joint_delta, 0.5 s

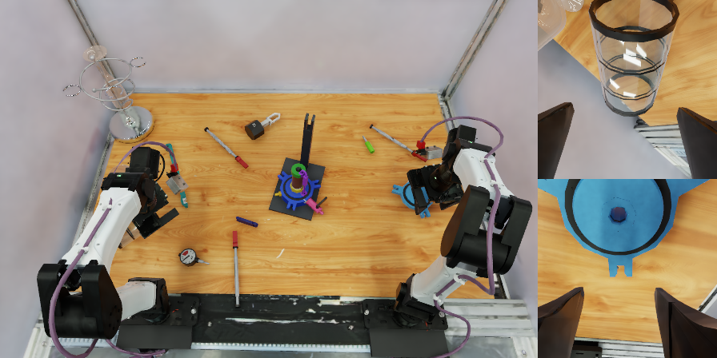R joints -19 94 65 -53 -4 -30, 270 -404 73, 14 1 -99, 18 -98 1, 66. L joints -1 69 48 -53 -18 50, 217 379 116, 26 30 -92, -68 -62 -39, 93. Camera -163 7 962, 50 3 -86, 2 -100 -2

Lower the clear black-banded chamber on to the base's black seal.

R491502501492495489501 L617502400607504622501
